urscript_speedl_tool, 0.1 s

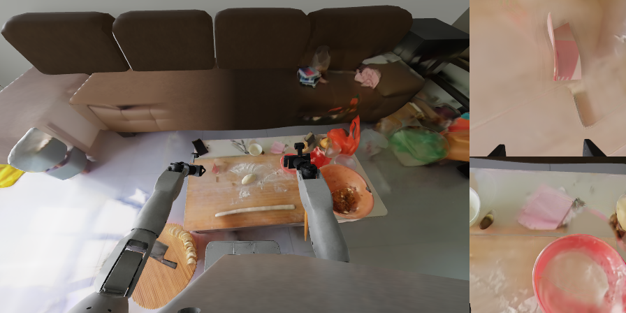R 337 727 437, 5 63 78, 99 -12 3, 89. L -212 867 417, 40 83 39, 91 -30 -29, 43. Base. Camera 1435, 0 86 52, 100 0 0

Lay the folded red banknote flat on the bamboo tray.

speedl(in_tool([0.000, 0.000, 0.000, 0.00, 0.00, 0.00]), a=5) # right
rq_move(2) # right
speedl(in_tool([0.025, 0.009, 0.028, 0.06, -0.01, -0.09]), a=5) # left
rq_move(132) # left
set_base([0.000, 0.000, 0.00])
